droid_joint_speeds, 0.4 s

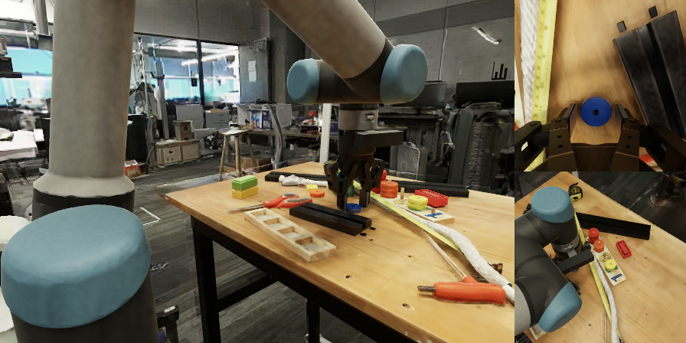R joints -190 -80 113 -124 -89 101, 521 48 23, 1 1 -100, -93 36 0, 45. Camera -40 -308 244, 62 75 -23, 77 -64 -3

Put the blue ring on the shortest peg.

[0.00, 0.00, 0.00, 0.00, 0.00, 0.00, 0.48]
